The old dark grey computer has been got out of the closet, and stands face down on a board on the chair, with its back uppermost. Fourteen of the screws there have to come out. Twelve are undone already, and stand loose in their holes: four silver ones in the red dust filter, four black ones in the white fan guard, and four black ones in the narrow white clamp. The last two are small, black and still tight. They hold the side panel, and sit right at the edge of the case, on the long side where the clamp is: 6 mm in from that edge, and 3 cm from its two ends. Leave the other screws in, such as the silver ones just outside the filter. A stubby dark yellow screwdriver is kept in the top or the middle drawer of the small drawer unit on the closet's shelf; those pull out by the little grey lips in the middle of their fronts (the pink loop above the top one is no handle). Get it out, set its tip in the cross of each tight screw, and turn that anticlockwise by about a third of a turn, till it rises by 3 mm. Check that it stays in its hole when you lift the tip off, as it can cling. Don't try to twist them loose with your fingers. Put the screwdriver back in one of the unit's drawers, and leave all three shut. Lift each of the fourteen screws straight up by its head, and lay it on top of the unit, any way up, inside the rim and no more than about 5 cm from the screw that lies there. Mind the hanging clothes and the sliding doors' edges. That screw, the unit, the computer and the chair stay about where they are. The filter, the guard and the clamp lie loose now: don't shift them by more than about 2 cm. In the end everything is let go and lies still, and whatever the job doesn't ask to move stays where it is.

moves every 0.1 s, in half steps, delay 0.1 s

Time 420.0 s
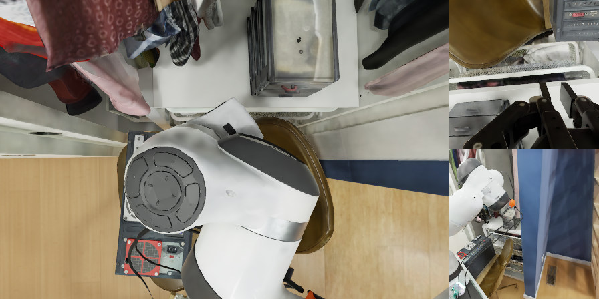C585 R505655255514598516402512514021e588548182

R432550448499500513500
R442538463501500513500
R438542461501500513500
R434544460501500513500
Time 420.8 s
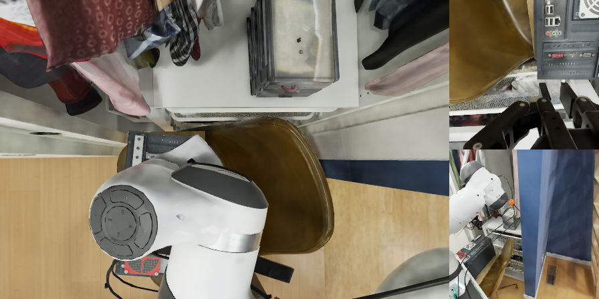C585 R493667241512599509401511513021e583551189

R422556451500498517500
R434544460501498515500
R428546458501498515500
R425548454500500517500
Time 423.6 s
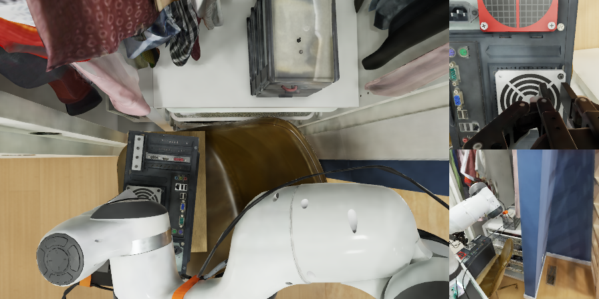C585 R461703215506600500401506509021e560577211

R464516482499500513500
R464516482501500513500
R462516481501498513500
R463514479501500513500
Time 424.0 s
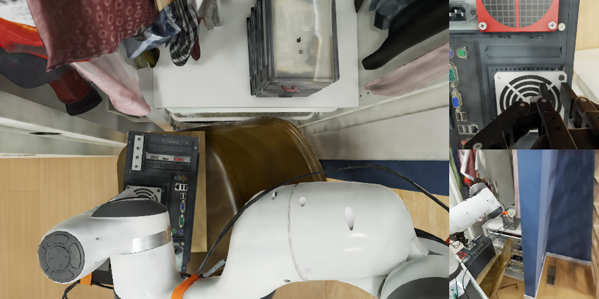C585 R461704215506600500401506509021e560578211

R463512479499500513500
R463510479499500513500
R464508482499500513500
R465508480499500513500
R465508480499500513500
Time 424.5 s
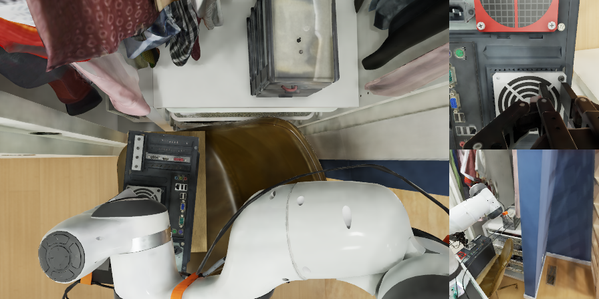C585 R460705215505600500401505509021e559579211

R470508482500500511500
R482506487499500508500
R490502492
hold
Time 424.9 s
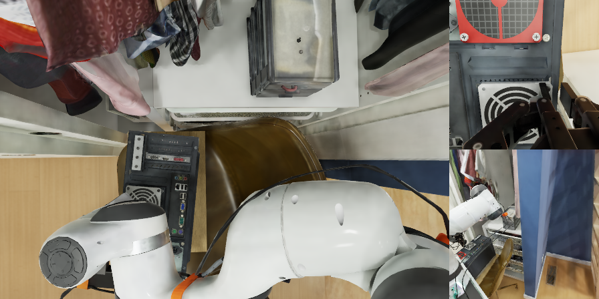C585 R456706212500600499400501509021e559581212

R501496503
R503496503
R505498504
R506498502
R504498501
R504498501
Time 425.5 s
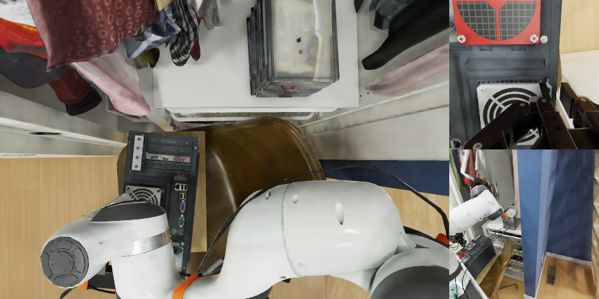C585 R456706213500600499400500509021e559581212

hold
hold
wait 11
R500498500502500501480
R500498500502500501480
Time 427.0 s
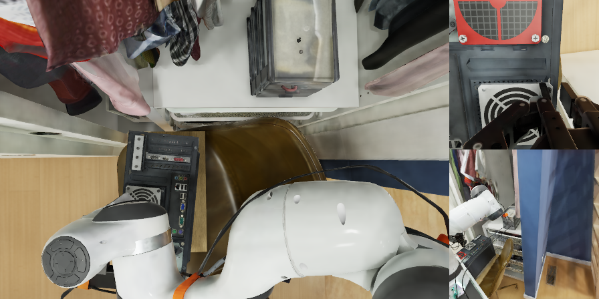C585 R456706212500600499400500509017e560581212

R500498500500500500484
R500498500500502500493
R499498502501502498495
R500498500501502498495
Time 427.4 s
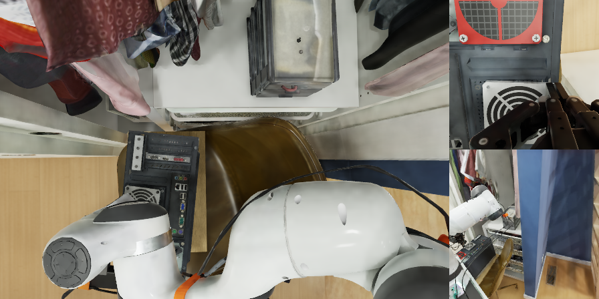C585 R456706212500600500400500509006e560581212

R500498500501502498495
hold
hold
hold
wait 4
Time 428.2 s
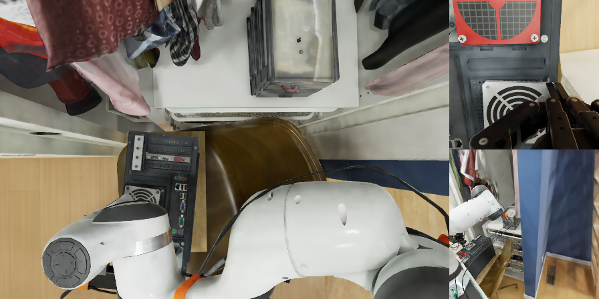C585 R456706213500600500400500510006e560581212

hold
R504498500
R508496501
R513494501
R517494500
R518492498
R520490499
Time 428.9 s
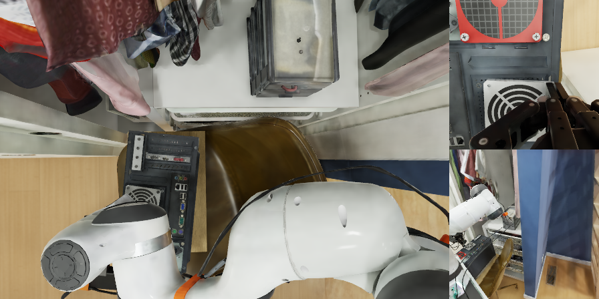C585 R457705213500600501400500509006e560580211

R518490498
R513488499
R510486497
R508484497
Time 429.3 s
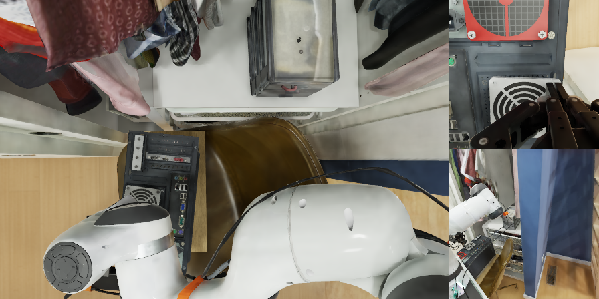C585 R458704213500600501400500509006e561578211

R508474497
R508466497
R538450517
R567436537501500498495
